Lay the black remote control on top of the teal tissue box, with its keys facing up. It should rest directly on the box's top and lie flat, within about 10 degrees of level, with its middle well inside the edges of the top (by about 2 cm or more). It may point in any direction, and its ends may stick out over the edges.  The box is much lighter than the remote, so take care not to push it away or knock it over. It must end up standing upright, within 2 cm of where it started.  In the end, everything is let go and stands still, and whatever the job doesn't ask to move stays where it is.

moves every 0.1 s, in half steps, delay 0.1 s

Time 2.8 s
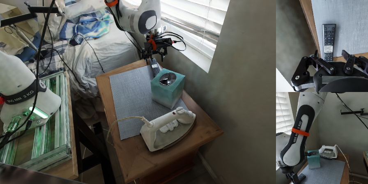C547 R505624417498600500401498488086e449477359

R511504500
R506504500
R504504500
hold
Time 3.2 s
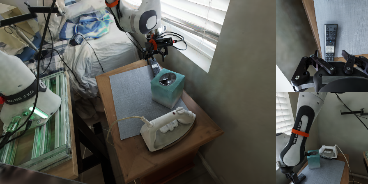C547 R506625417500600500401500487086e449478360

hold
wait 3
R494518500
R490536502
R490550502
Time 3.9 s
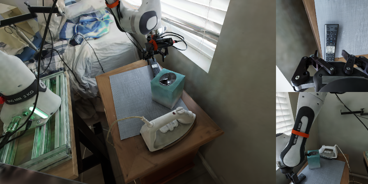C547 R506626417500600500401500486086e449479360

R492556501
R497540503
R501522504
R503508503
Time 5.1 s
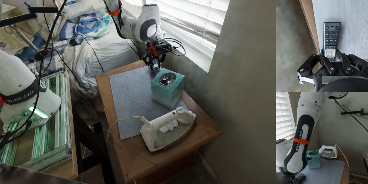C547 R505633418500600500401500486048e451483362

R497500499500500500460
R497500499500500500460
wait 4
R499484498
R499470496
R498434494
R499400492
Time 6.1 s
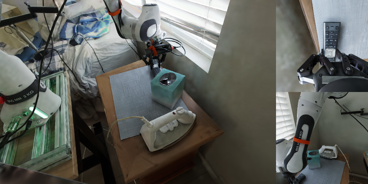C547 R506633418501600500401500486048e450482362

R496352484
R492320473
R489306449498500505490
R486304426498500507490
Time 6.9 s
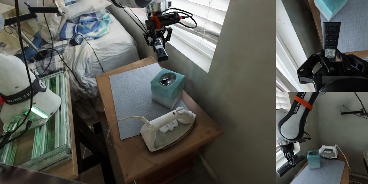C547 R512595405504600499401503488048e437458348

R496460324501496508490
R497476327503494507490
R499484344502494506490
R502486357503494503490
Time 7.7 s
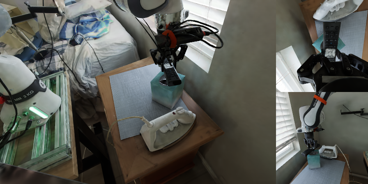C547 R517593359500600497401500488048e432452332

R497532497506494500490
R499526503504494500490
R501514502503494501490
R504504500503494501490
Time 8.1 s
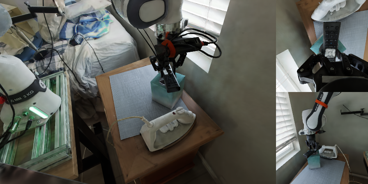C547 R515598357500600499401500489048e434454331

R506496500502494499490
R509494501502494499490
R508492499502494499490
R508492499502494499490
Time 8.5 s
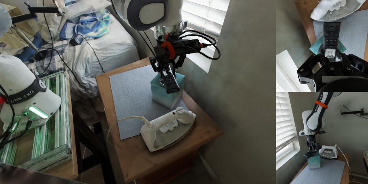C547 R515599357500600499401500489048e435454331

R506492500
R506494500
R504494500
R502496499
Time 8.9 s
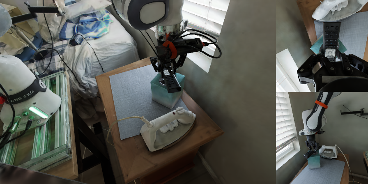C547 R516598357500600499401500486048e435454331

hold
hold
hold
R496498501
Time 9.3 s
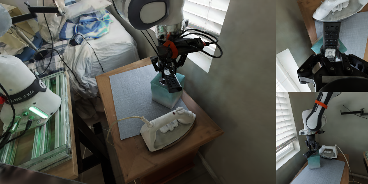C547 R517598357500600500401500486048e435454331

R496498501
R496498501
R496498501
R496498501
R496498501
R496506501
R496512501
R496516501
R496520501
R496522501
R498522501
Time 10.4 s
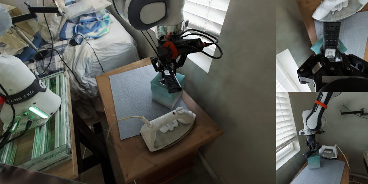C547 R516598357500600500401500486048e435454330

R500520500
R501516502
R503514501499500498522
R503512501499500498522
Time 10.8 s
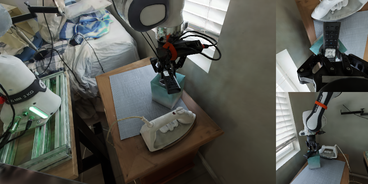C547 R516600357499600500401499486048e436455330

R504512500499500498522
R504510500499500498516
R504508499497500499507
R503506497
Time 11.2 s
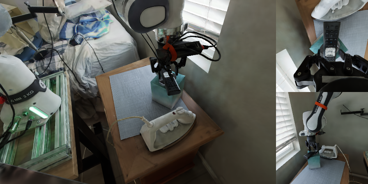C547 R516600358500600501401500486070e436455330

R503504497
hold
hold
hold
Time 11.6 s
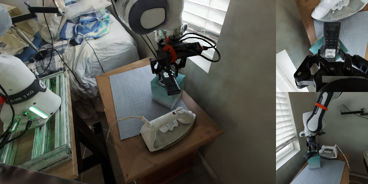C547 R516601357500600500401500486069e437455331

hold
hold
R500486500500500500518
R498472501500500500518
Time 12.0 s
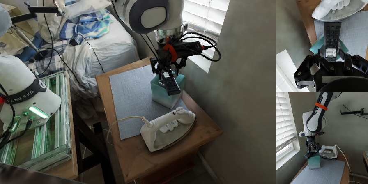C547 R516601357500600499401500486070e436455331

R498440501500500500515
R494410500501500502506
R489388500
R483374500
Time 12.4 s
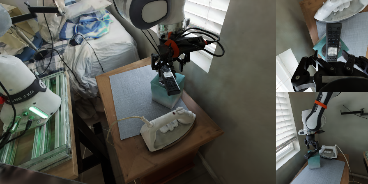C547 R519596357502600499401502487087e434454331

R478392498
R475414497502496506500
R473446498504496505500
R471470498505496507500
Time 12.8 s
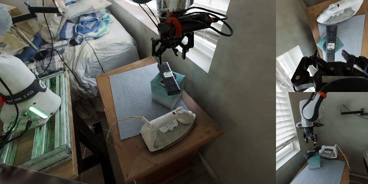C547 R520582357503600498401503488087e426448332

R470486499505496507500
R470492499505496507500
R470492501505496507500
R472490500505496507500
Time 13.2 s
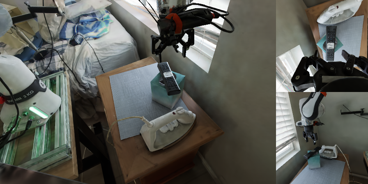C547 R519580357502600498401502487087e425447332

R476490499504498505500
R482488498
R489492498
R494496500
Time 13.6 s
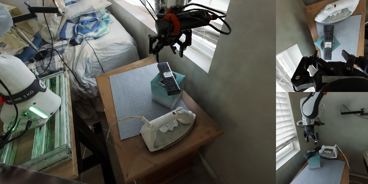C547 R517579357500600500401500486087e424446331

hold
hold
R504502500
R504502500
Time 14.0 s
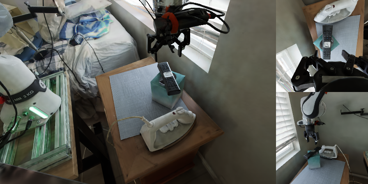C547 R516579357500600500401500486087e422446332

R504502500
R504502500
R504502500
R504502500
R504502500
R504502500
R504502500
R504502500
R504502500
R504502500
R504502500
R504502500
R504502500
R504502500
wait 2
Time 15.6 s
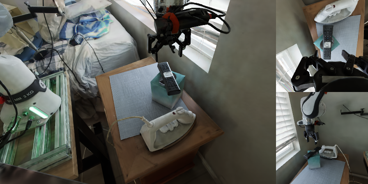C547 R516579357500600500401500486087e423446331

done
